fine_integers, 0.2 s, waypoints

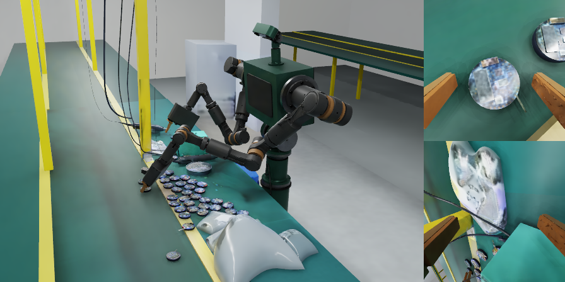R 353 -428 82, 55 0 -83, -83 2 -55, 72. L 591 -2 15, 43 -35 -83, -62 -78 1, 64. Camera 921 1670 832, -33 -88 -34, -94 35 0
35258,-42798,8156,-18692,19022,-5682,7190,59097,-238,1452,26768,-9280,8039,6446

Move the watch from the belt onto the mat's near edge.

35174,-43004,8168,-18687,19019,-5692,7094,59101,-239,1460,26767,-9280,8041,6466
